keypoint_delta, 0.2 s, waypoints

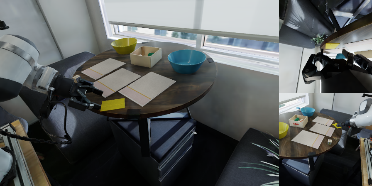R -188 348 440, 80 60 7, -8 0 100, 81. Camera 382, -7 60 80, 99 11 0

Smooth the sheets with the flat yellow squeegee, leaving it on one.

R499501500501500500501500500
